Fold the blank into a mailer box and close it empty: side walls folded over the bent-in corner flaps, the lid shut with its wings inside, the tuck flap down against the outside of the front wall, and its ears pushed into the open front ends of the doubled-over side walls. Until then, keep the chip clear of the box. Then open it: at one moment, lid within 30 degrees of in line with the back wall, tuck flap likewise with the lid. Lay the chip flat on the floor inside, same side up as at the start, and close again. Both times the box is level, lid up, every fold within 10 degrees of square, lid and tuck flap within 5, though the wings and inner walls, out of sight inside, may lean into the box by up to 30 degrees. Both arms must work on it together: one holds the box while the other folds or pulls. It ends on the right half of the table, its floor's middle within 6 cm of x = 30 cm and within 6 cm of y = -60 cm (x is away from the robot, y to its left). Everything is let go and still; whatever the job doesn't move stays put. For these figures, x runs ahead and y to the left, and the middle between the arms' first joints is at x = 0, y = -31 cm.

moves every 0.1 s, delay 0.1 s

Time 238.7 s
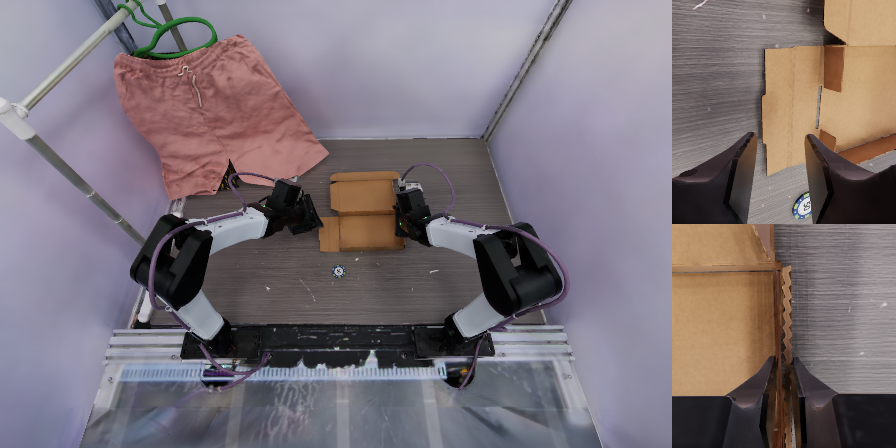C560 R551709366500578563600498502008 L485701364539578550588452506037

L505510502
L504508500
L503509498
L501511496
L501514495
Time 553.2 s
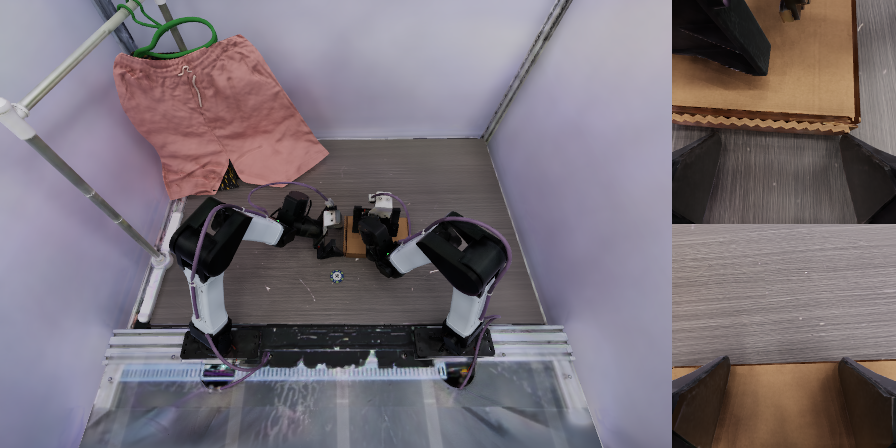C560 R530702375509530595600499491078 L505709354591542504504500400089

R501513497494497492500
R501513497494497493500
R501513497494497493500
R501513497494497493500
R501513497494497492500
R501513497494497492500
R501513497494497493500
R500513496494497494500 L500500499
R500512496494497495500
R500513496494497495500 L500500499
R501513495494497496500 L500500498
R501513495494497495500
R501513495494497495500
R501513495494497495500
R501513495494497495500
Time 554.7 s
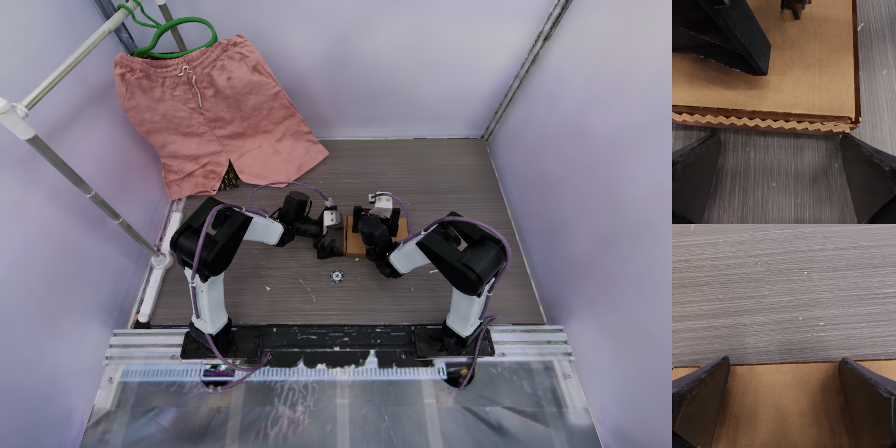C560 R530702375509530595600499491078 L505709354591542504504499400089

R501513495494497495500
R501513495494497495500
R501513495494497495500
R501513495494497495500
R501513495494497495500
R501513495494497495500
R501513495494497495500
R501513495494497495500 L500498501
R501513495494497495500 L500497501
R501513495494497495500 L500498501
R501513495494497495500 L500498501
R501513495494497495500 L500498501
R501513495494497495500
R501513495494497495500
R501513495494497495500
R501513495494497495500
R501513495494497495500
R501513495494497495500
R501513495494497495500
R501513495494497495500
R501513495494497495500
R501513495494497495500
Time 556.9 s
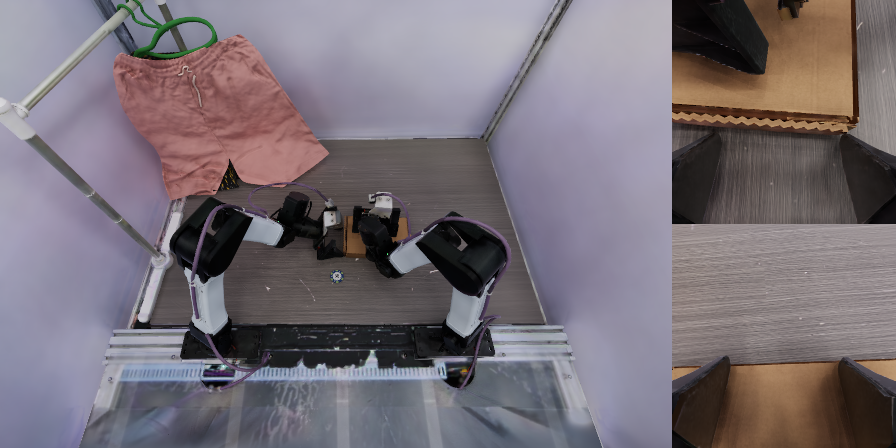C560 R530702375509530595600499491078 L505709353591542504505499400089

R501513495494497495500
R501513495494497495500 L502500500
R501513495494497495500 L504500500
R501513495494497495500 L505500500
R501513495494497495500 L506500500
R501513495494497495500 L506500500
R501513495494497495500 L506500501
R501513495494497495500 L505500501
R501513495494497495500 L505500501
R501513495494497495500 L505500500
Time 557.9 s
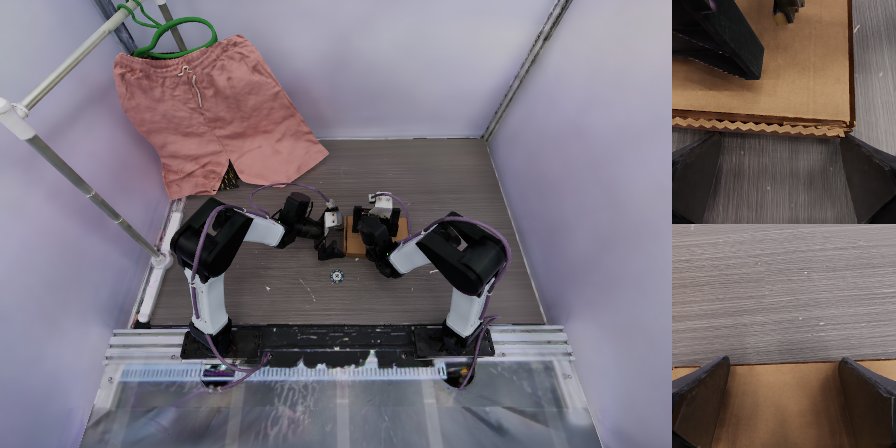C560 R530702375509530595600499491078 L506709353591542504504499400089

R501513495494497495500 L505500499
R501513495494497495500 L505500497
R501513495494497495500 L505500496
R501513495494497495500 L505499495
R501513495494497495500 L505499494
R501513495494497495500 L505499493
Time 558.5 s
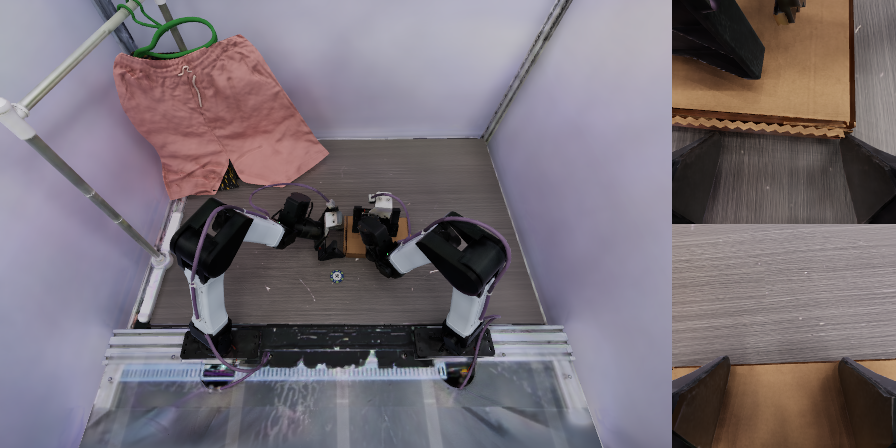C560 R530702375509530595600499491078 L506709353590542505506500400089

R501513495494497495500 L506499491
R501513495494497495500 L506498490
R501513495494497495500 L506498490
R501513495494497495500 L505497492
R501513495494497495500 L503497494
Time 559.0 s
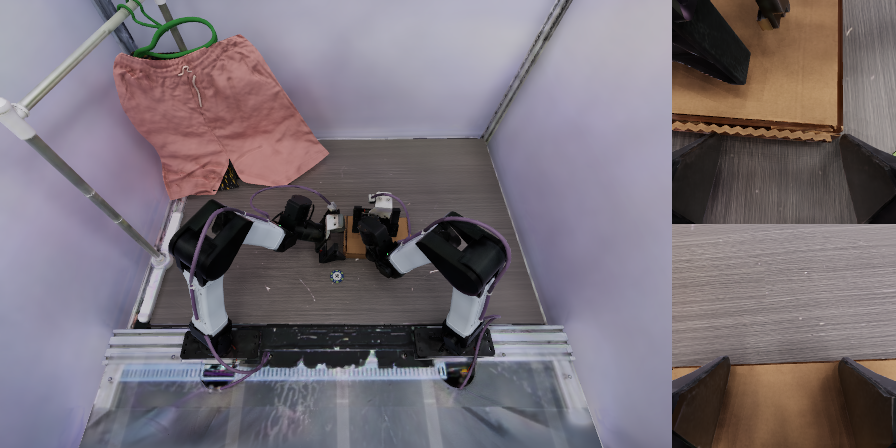C560 R530702375509530595600499491078 L506709350590542504505500400089

R501513495494497495500 L504497494
R501513495494497495500 L504497493
R501513495494497495500 L504497493
R501513495494496495500 L504496493
R501513495494497495500 L504496494
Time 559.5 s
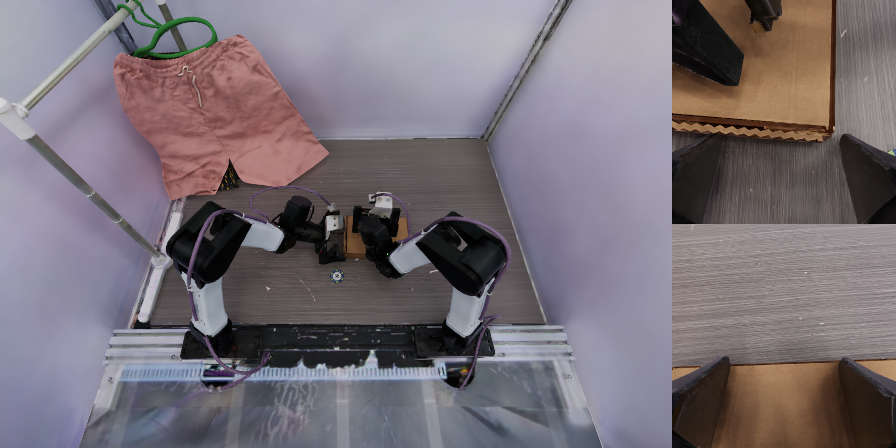C560 R530702375509530595600499491078 L506708349590543505506500400089

R501513495494497495500 L504496494
R501513495494497495500 L504496495
R501513495494497495500 L505497495
R501513495494497495500 L505498496
R501513495494497495500 L505498496
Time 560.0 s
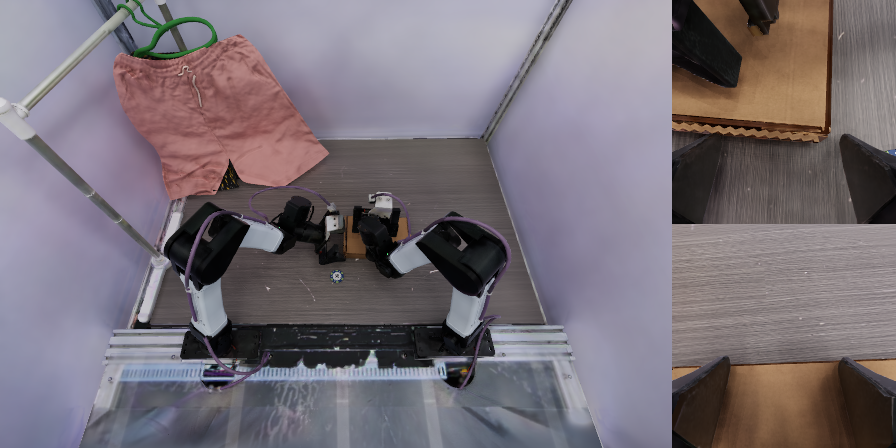C560 R530702375509530595600499491078 L506707349590543505506500400089

R501513495494497495500 L504498496
R501513495494497495500 L504498496
R501513495494497495500 L504498496
R501513495494497495500 L504498496
R501513495494497495500 L504498496
R501513495494497495500 L503499496
R501513495494497495500 L503499496
R501513495494496495500 L503499497
